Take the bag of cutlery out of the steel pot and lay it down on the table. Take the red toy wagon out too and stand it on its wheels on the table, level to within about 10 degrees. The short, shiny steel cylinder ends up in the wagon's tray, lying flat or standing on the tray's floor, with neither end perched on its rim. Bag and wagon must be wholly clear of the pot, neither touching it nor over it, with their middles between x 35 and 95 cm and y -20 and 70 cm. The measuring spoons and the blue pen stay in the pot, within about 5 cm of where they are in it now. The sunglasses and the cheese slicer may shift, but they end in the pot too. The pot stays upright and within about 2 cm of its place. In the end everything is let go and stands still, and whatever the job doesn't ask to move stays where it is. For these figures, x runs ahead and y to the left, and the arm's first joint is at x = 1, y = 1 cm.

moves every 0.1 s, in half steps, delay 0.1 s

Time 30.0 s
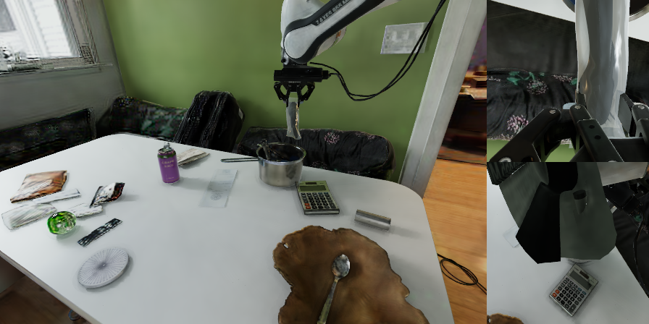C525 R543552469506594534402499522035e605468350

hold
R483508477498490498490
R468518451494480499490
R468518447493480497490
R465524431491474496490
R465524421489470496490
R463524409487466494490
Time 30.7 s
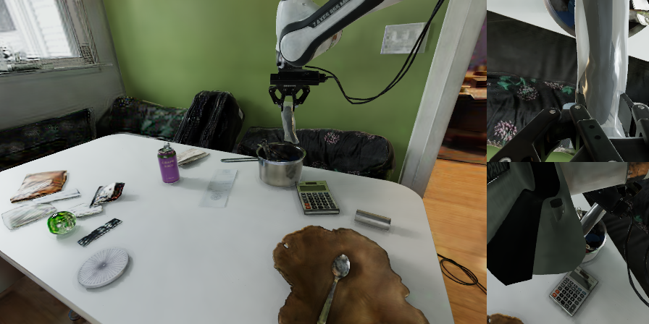C525 R537556463504595532401499514035e604468349

R473516420489472496490
R474512413489470496490
R473512409487468496490
R469516400487466494490
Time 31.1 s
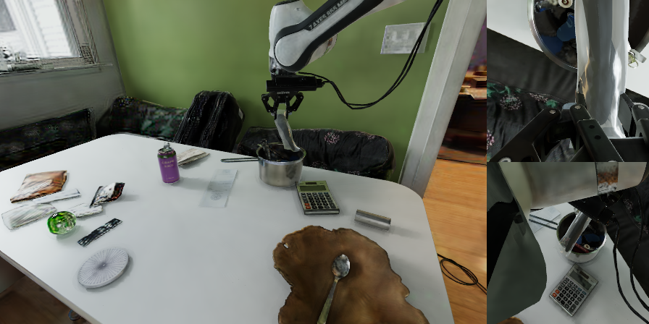C525 R529560453501596527400501499035e603467347

R477512413489472496490
R475514411487470496490
R475514409487468496490
R469516402485466495490
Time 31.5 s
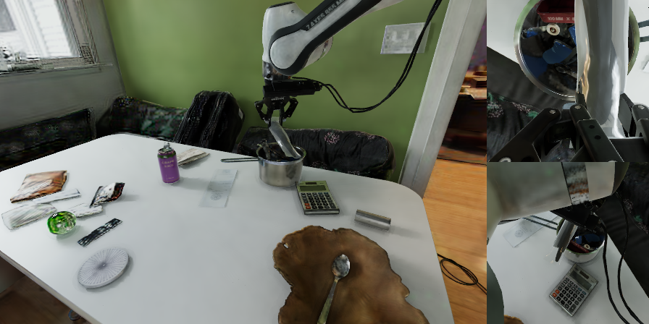C525 R523563444500597523401503487035e602466346

R478512415487472496490
R477514409487472496490
R476516405485470495490
R471518398485468495490
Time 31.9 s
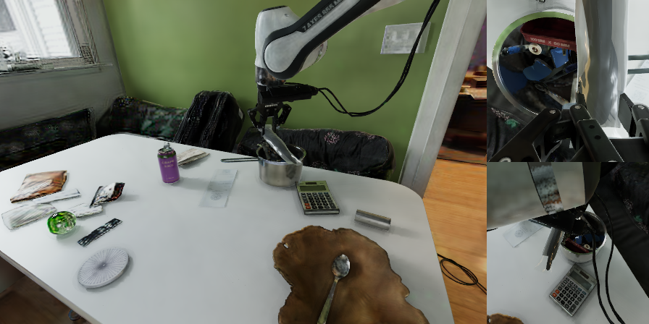C525 R516567433498598518404503472035e600466344

R479512410485472495490
R479514408485472495490
R478518406482470493490
R473522399480468493490
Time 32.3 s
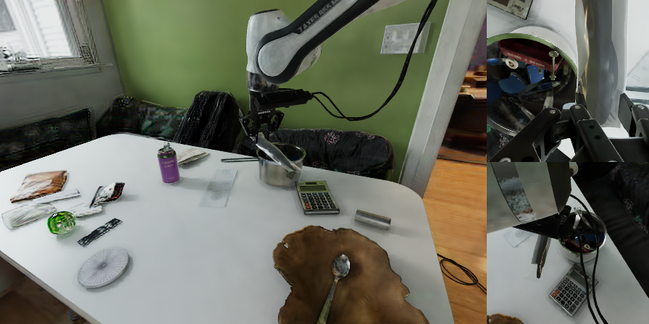C525 R510570423497599514409503459035e599466343

R477520413482472493490
R476530415482470493490
R476542417482466493490
R474550417480464493490
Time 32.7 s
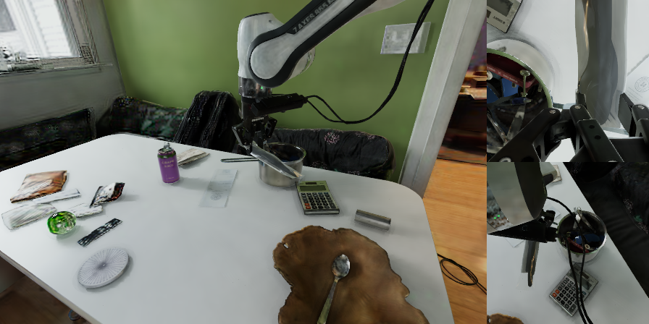C525 R505573414498600509415503448035e597466342

R477566429483474495490
R481580441487484496490
R483590452489490498490
R484572466492492500490
